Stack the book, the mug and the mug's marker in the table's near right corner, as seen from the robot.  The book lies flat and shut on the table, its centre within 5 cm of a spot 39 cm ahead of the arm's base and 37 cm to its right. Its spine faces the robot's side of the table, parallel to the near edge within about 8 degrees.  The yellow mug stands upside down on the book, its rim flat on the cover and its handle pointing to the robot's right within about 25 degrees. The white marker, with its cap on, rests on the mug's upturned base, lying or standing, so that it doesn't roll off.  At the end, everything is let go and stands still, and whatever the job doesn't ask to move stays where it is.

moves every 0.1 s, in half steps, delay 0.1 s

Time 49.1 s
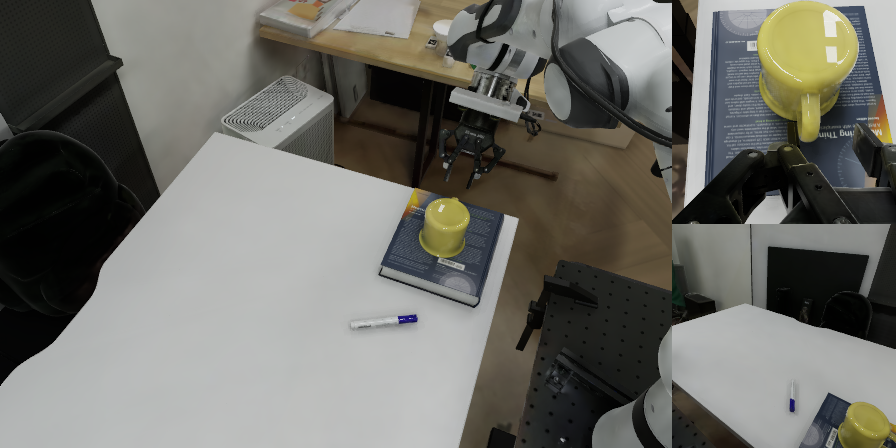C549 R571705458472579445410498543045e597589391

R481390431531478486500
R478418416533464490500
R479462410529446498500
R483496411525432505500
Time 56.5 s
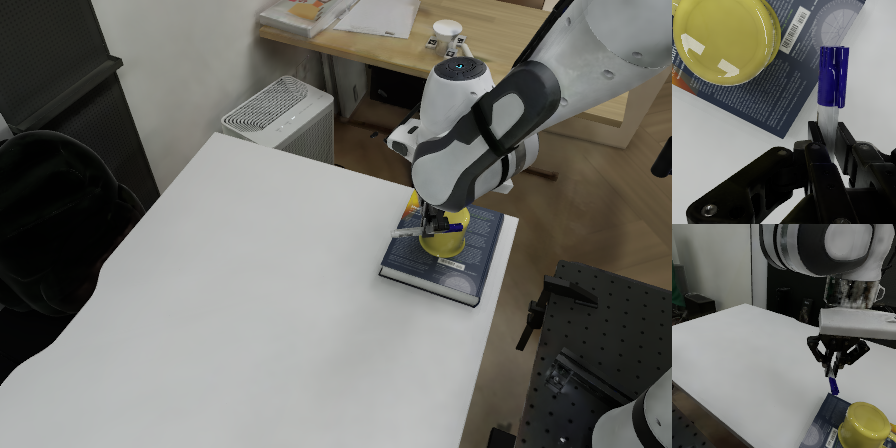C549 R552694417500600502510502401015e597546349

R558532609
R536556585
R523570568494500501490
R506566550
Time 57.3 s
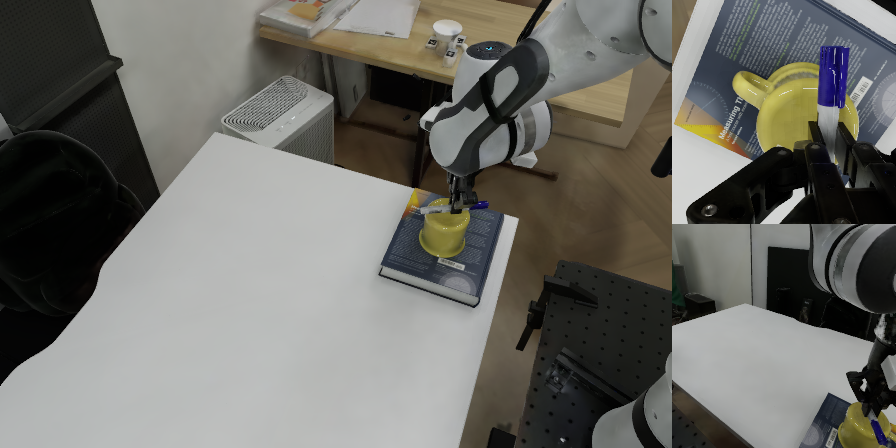C549 R567702435502600500510500401015e597553362

R484520517
R485514515
R485512515
R485512515
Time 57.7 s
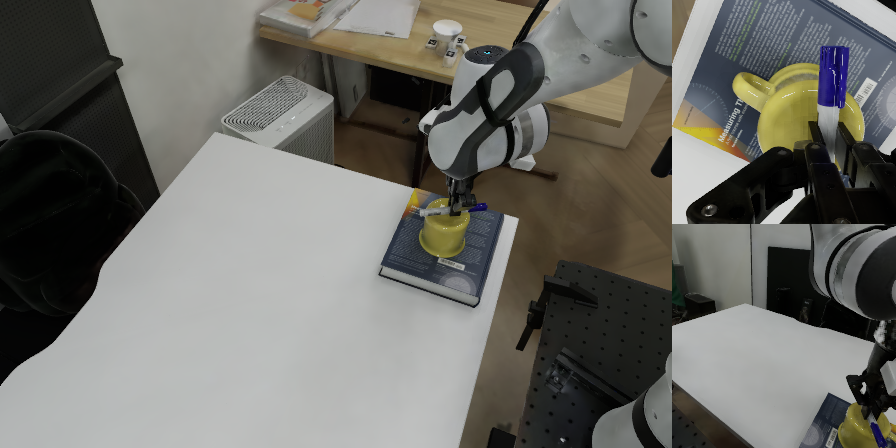C549 R567704436502600500510500401015e596554363

R485512513
R487512512
R490510508
R493506505
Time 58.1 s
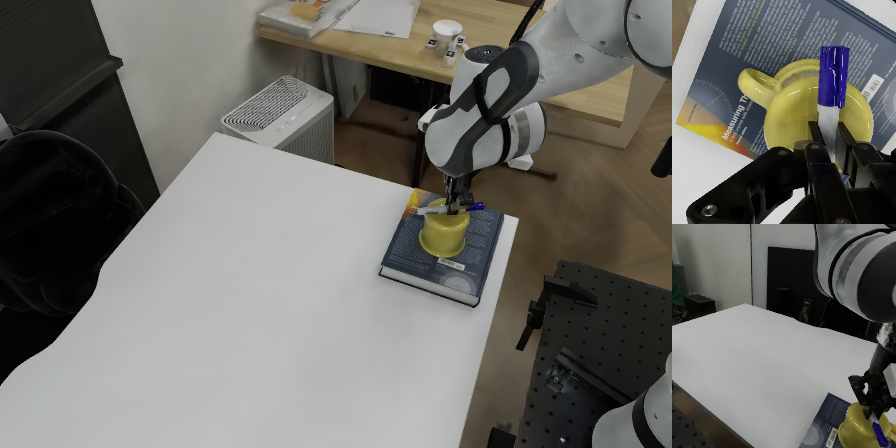C549 R565705437500600500510500401015e595555364

hold
hold
R502496498
R504496499
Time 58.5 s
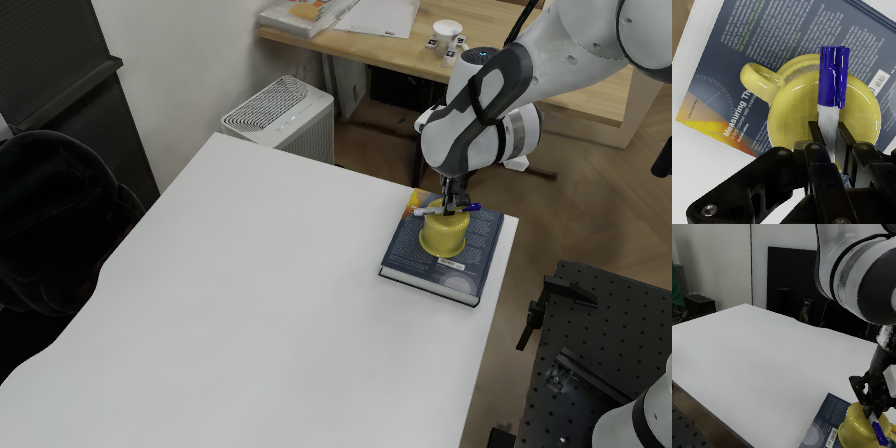C549 R564706438500600500510500401015e594556365

R504496499
R503496496
R503496496
R501496496
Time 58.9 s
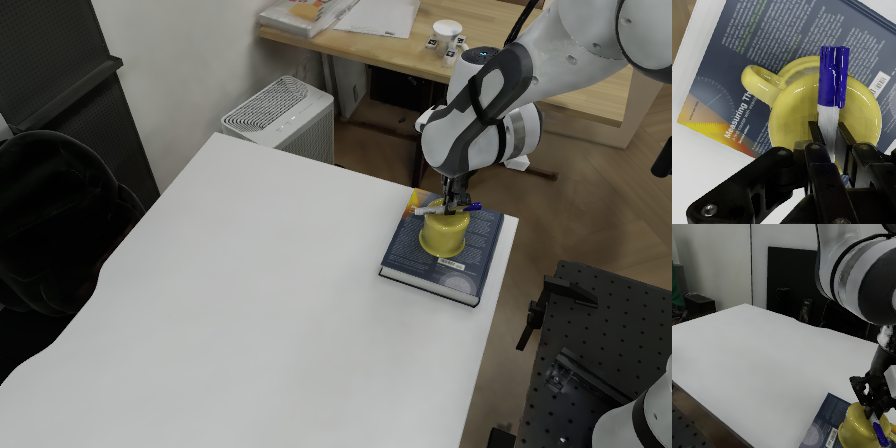C549 R565706438500600500510500401015e594556365

R501496496
R501496496
R503496496500500500531
R503496496500500500531
R503496496500500500530
R503496496500500500520
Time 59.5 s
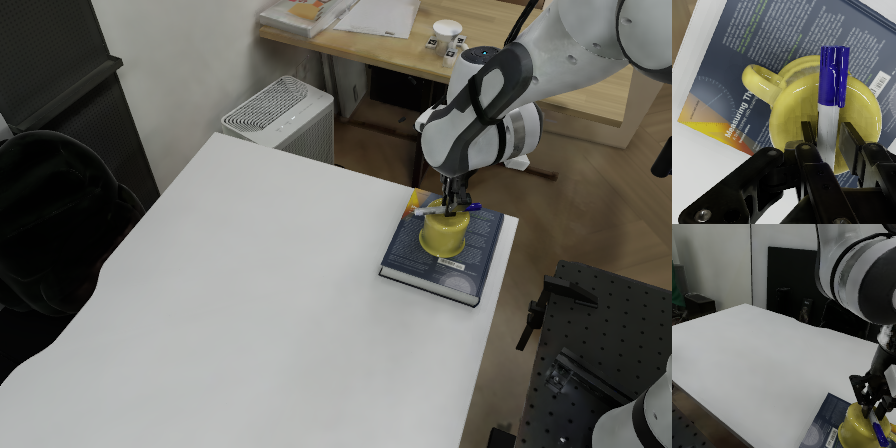C549 R565706438500600500510500401030e594556365

R503482496500500500510
R501470496
R501448496
R501428494
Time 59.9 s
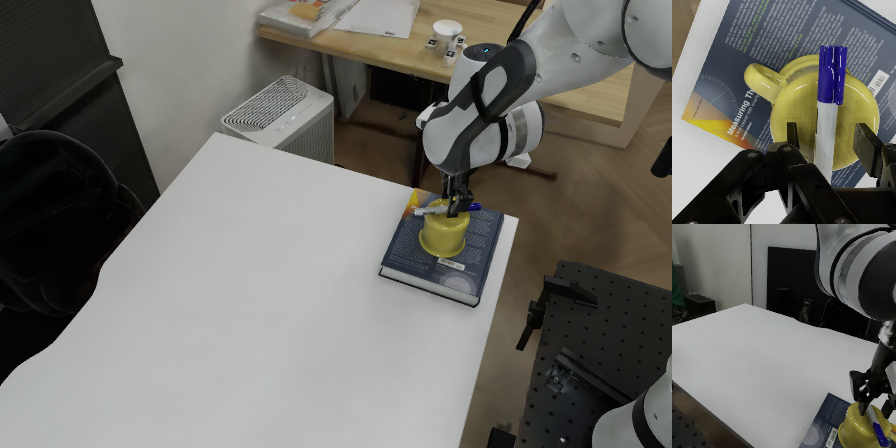C549 R564703438500600501510501401046e595554363

R503404495
R504388493
R506390491
R508400491
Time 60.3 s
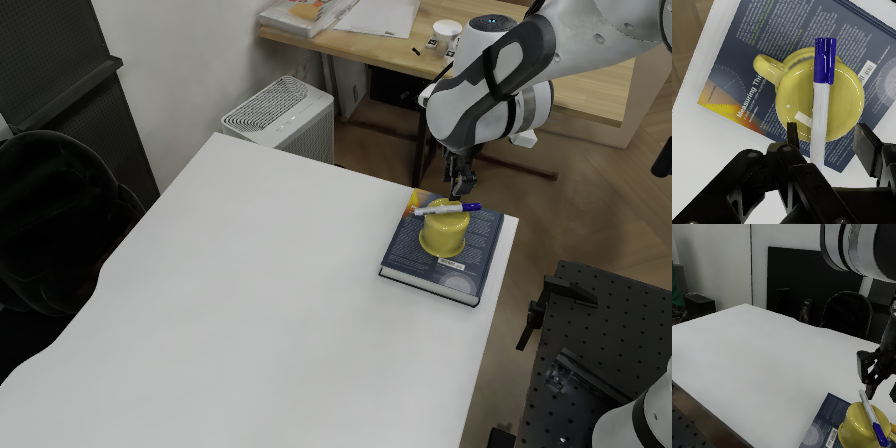C549 R564690439498600501510501401046e599549356

R510428492
R512452492
R511476494499500494500
R511492496499500494500
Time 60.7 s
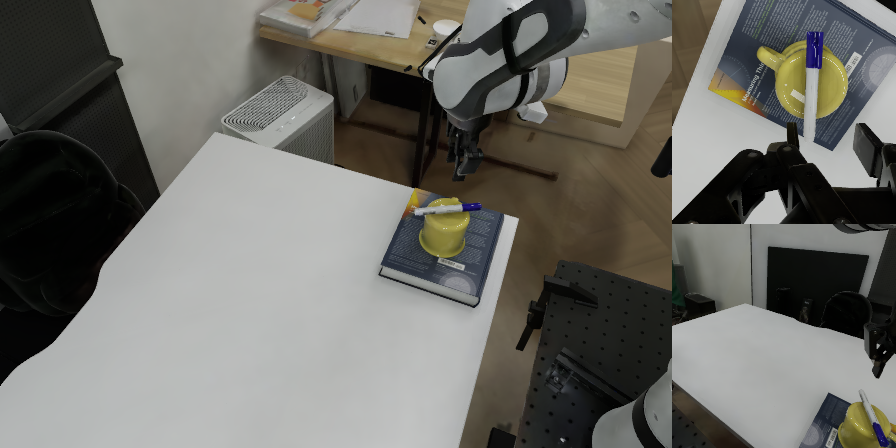C549 R563678438497600501510501401046e602545349

R511500498497500493500
R510502500497500493500
R510502502499500494500
R509502504499500494500
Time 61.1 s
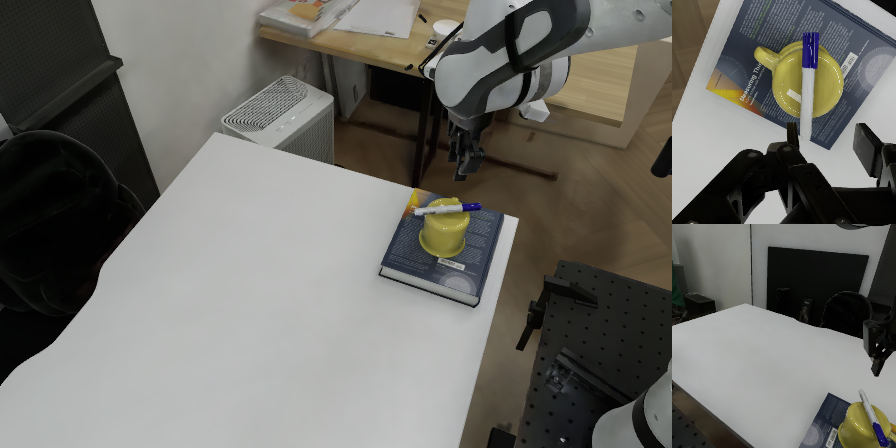C549 R564678437498600500511501401046e603544348

R507502504
R504500503
R501500504
R499500506
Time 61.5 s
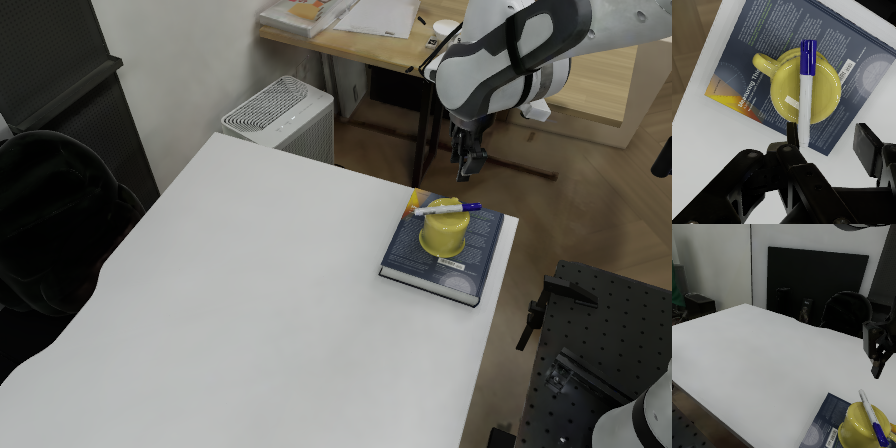C549 R565678437500600500511500401046e603544348

R497500505
R497502504
R499502504
R500504502
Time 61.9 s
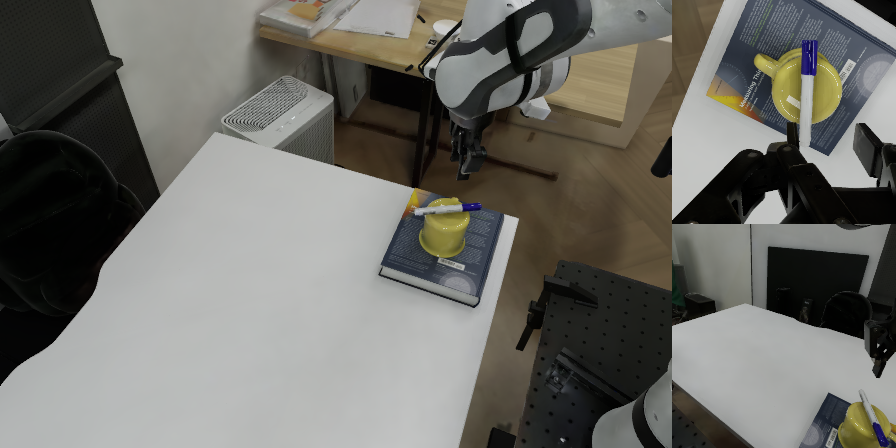C549 R565677437500600500510500401046e603544348

R500504502
R500504502
hold
hold
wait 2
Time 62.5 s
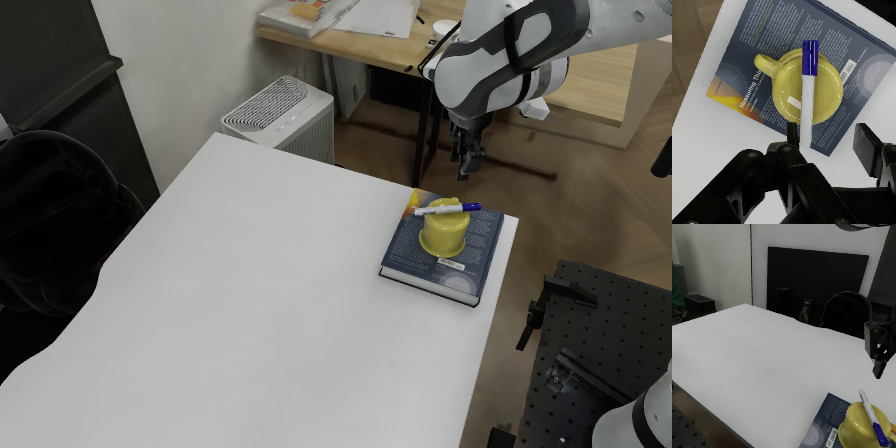C549 R565678437500600500510500401046e603545349

hold
hold
hold
hold
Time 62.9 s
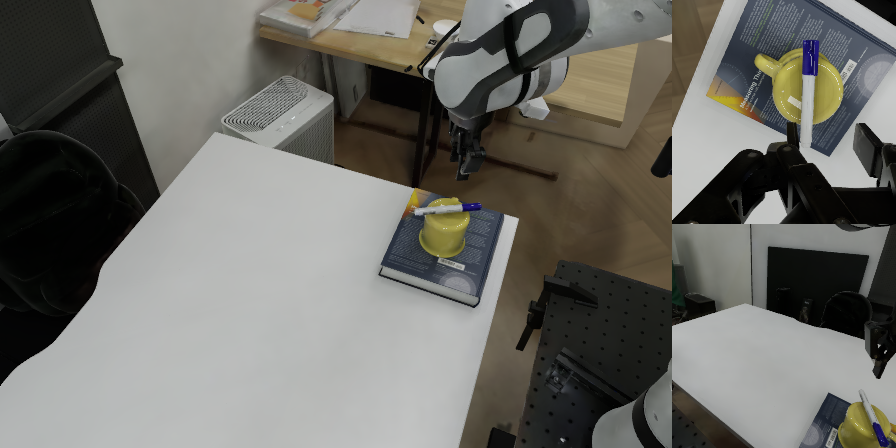C549 R565678438500600500510500401046e603545349

hold
hold
hold
hold
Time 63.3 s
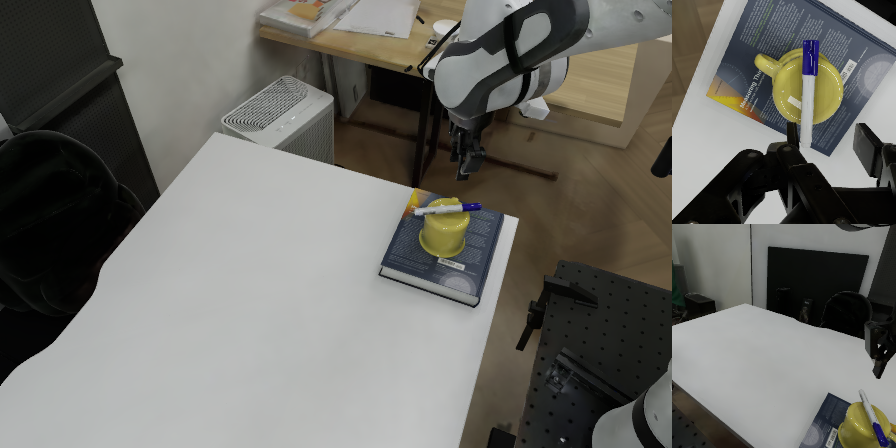C549 R565678438500600500510500401046e603545349

hold
hold
hold
hold
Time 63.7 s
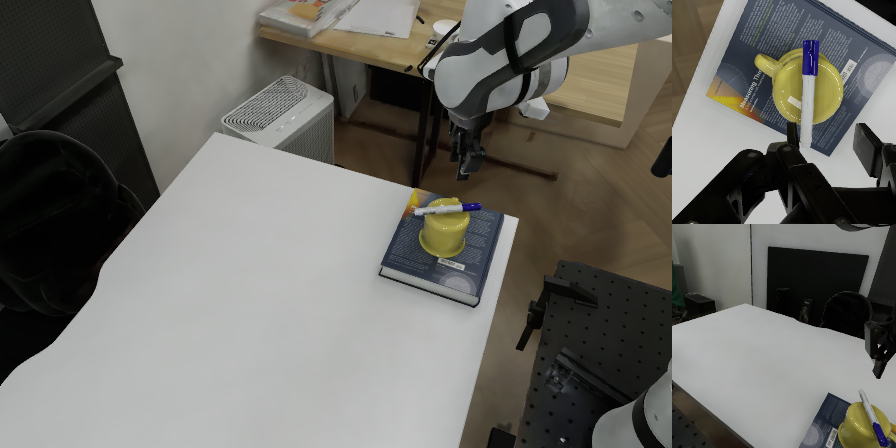C549 R565678438500600500510500401046e603545349

done
